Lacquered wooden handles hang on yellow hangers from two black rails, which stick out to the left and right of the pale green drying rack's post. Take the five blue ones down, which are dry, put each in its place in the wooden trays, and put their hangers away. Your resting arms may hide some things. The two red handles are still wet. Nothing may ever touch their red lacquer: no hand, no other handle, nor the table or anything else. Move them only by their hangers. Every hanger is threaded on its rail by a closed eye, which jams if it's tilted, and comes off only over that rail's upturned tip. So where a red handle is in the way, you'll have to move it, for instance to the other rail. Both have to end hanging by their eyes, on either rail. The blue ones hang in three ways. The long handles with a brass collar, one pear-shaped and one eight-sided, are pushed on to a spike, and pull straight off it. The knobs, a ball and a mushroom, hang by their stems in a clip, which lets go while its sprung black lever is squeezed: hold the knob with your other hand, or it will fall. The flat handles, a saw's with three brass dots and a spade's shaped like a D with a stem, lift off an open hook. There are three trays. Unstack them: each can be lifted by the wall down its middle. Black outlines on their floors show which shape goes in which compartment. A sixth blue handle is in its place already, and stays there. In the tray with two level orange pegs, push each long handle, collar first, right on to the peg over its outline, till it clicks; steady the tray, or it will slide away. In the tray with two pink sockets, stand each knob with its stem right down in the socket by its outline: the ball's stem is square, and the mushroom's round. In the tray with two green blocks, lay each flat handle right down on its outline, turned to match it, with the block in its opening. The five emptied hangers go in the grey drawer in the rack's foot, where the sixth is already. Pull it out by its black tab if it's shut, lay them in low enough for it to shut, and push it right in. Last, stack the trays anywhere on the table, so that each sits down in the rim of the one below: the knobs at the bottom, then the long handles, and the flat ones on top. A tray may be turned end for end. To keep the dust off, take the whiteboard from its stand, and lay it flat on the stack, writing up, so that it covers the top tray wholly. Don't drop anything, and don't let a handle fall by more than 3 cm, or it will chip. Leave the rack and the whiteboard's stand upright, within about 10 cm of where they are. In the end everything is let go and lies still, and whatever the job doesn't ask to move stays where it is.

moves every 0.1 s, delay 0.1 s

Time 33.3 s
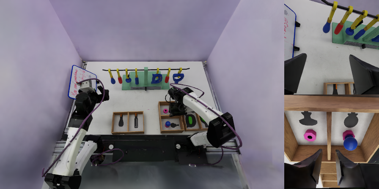C559 R547717339508600499503499400026 L434673361506527596596472502089

R498520505
R497520509504500501500
R497522508503499501500
R497514509504499501500
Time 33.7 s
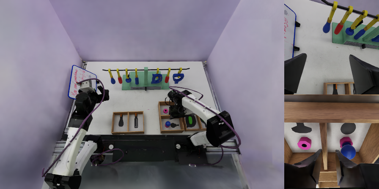C559 R548722338509600497503497400026 L434673361506527596596472502089

R497507509504499501500
R497501509504499502500
R497500508504499501500
R498500507503499501500
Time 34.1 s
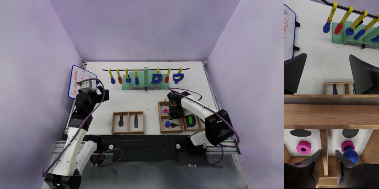C559 R548726338508600497503497400026 L434673361506527596596472502089

R498500506503499501500
R498500506502499501474
R499500504502499500474
R500499502501500500483
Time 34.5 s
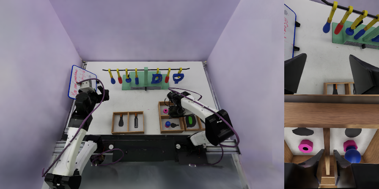C559 R547726340508600499503499400013 L434673361506527596596472502089

R500500501500500500493
R500500501500500500493
R500500501500500500493
R500493501
R500486501
R500471501
R500456501
R500446500501496500493
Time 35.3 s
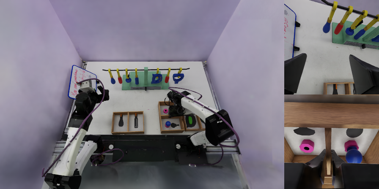C559 R547724340508600499503499400008 L434673361506527596596472502089

R501443498501492500493
R502456493500484500493
R502469490499478499493
R502482489499474499493
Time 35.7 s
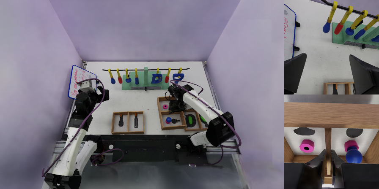C559 R546711342507600501512501401008 L434673361506527596596472502089

R500487491500472499493
R498487495501471500493
R496487498502470500493
R495487499503470501493
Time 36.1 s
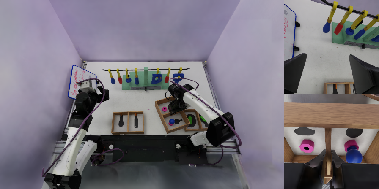C559 R547710339507600500535498406008 L434673361506527596596472502089

R495489499503469501493
R494490500503469501493
R493490502503469501493
R492490503504469501493
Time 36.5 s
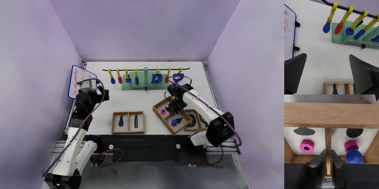C559 R546710337507600501560496420008 L434673361506527596596472502089

R492490504504469502493
R492489504504469502493
R492489505504470502493
R491489505504469502493
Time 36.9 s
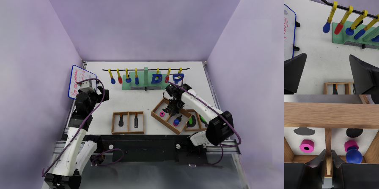C559 R546710336507600502580496439008 L434673361506527596596472502089

R491490504504469503493
R491490504504469503493
R490490504503470503493
R489491503503470503493
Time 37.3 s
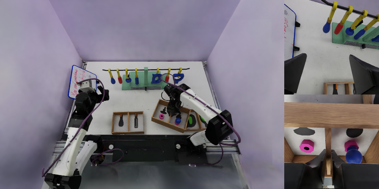C559 R545710335506600504592496461008 L434673361506527596596472502089

R487491502503470504493
R481502499503472504493
R475513495503475505493
R478513496502482504493
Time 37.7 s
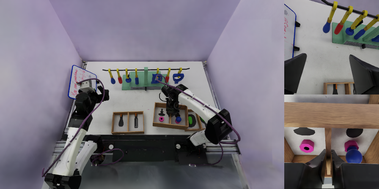C559 R544710335505600505599496487008 L434673361506527596596472502089

R482520495501490504493
R485519498502496504493
R486520499503499504493
R486516500502499504493
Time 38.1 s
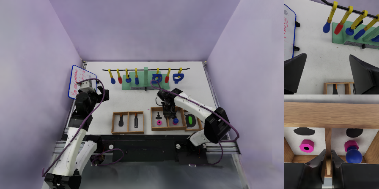C559 R540718332503600505600497502008 L434673361506527596596472502089

R487512502502500504493
R488510504503501504493
R490509503502502504493
R491508501502502503493
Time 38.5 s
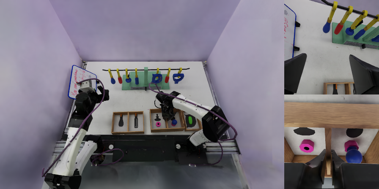C559 R539723332502600506600497504008 L434673361506527596596472502089

R492504501502502503493
R492503501502501503493
R492504501501501503493
R492507501501501503493
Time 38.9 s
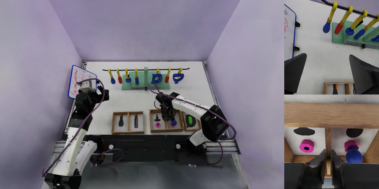C559 R539725332502600506600497504008 L434673361506527596596472502089

R492507501501501503493
R492505501501501503493
R493504501501501502493
R493504501501501502493
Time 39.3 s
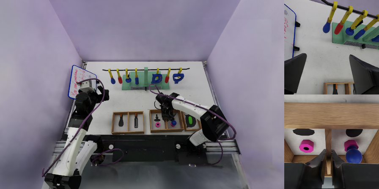C559 R539726332502600506600498504008 L434673361506527596596472502089

R493504501
R492504501501501503493
R492504501501501503493
R493504501
R492504501
R492504501501501502493
R492504501501501503493
R492504501501501502493
R493504501
R493504501501501502493
R493504501501501503519 L512508505499500501495
R492504501501501503519 L523516510498500503495
R492504501501501502517 L523517510498500503500
R493501500 L522523514497497503493
R496499500 L518524515498494503493
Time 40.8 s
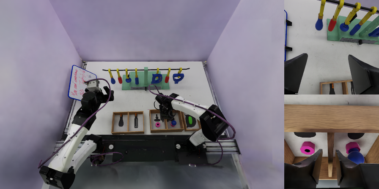C559 R538728332501600507600499504026 L442677363510530595597475497084

R499498500 L523522517499494503495
R500498500 L529525518498496503493
R500498500 L526524519499494503493
R501498500 L525521518500494502495
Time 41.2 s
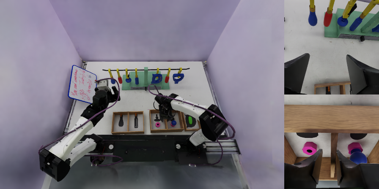C559 R537728332500600507600500503026 L451685368509536593598480498075

R501486500 L527520518500494502493
R501475500 L527517518501494501493
R500465500 L528516519502494501495
R504461505504501502500 L530512520502495501493
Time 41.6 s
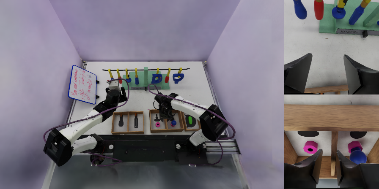C559 R536725333500600507600500503026 L461697372506542590599486500066

R509462509507501502500 L532506522503495500493
R513466511508502502500 L533503523504496499495
R517474518512502502500 L534506522503496499493
R520483524514502501500 L534510521502496500493
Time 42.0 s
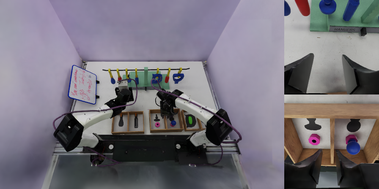C559 R537715335496599513600504500026 L472705377504545589600491500058

R522489527516501500500 L533511520502496501495
R523494530518501500500 L534511520502496501493
R522497532520501500500 L534512519501496501493
R521496534520501501500 L533512519501496501495
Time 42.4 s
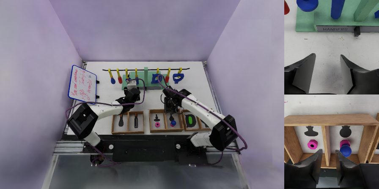C559 R542712341494597525600507497026 L483712382503547588600494499049

R519494537522501502500 L533514519500496502493
R519492539523501502500 L532516518500496503493
R518493538522501501500 L531517517499496503494
R520491542525501502500 L531520515498496504494
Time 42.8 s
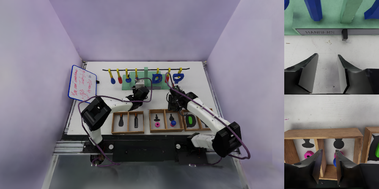C559 R548712348491591540599512495026 L495718387502548588600496499040

R522489547527502502500 L529523514497497505495
R517490539523501501500 L519516509498497505500
R516486542525501502500 L506510503499496505500
R516485545527500503500 L496503499499496504500
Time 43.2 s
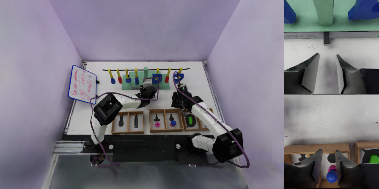C559 R554712356491584554599515492026 L505724392502550587600498499035

R522485550530502504500 L494498500500496503500
R523482553532502505500 L495497501501496502500
R520477555534501505500 L495497501501496502500
R519474556536500505500 L496498500501497501500
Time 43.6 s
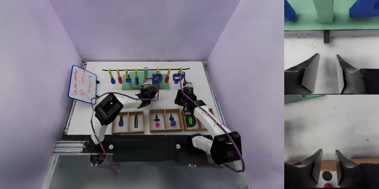C559 R561713367491570571597521491026 L505725392500551586600500500035

R520472557536500505500 L497499500
R520472557536501504500
R519471554535501504500
R516468549534500503500
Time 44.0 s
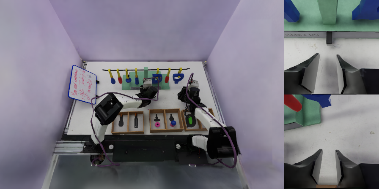C559 R569713380492551586595529492026 L504724392497550587600501503035

R513466542531500502500
R508465532526499501500
R504468527521499500500
R502474523517499500500
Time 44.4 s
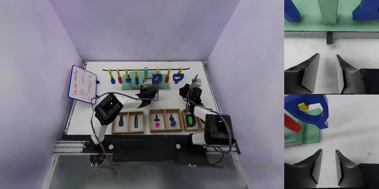C559 R572711390492534594594533496026 L504724392497550587600501503035

R503480521513500500500
R503483520511500500500
R504479519511500499500
R504476521511500499500
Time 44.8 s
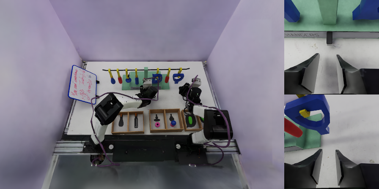C559 R572712393491530595594534498026 L504724392497550587600501503035

R504475521511500499500
R504476521511501499500
R503478516510501499500
R504479513509501499500
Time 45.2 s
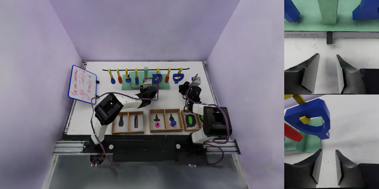C559 R572711397491528596594534499026 L504724392497550587600501503035

R503478511509500499500
R503478511509500499500
R503478511509500499500
R503478511509501499500
R503481510508501499500
